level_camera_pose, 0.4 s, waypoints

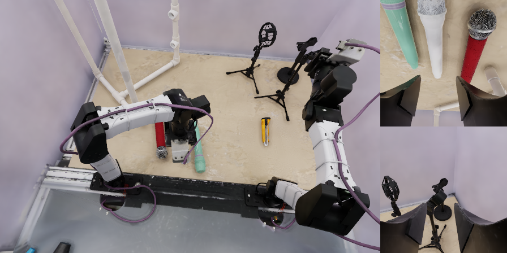R 446 502 518, 37 -10 92, 93 2 -37, 45. L -28 744 361, -1 100 -2, -99 -2 -12, 56. Camera 869, 2 89 46, 100 -2 0
R612625380537490592593502463045 L493686340499600498401498488056

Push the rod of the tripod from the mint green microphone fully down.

R613613383530501595595500470046
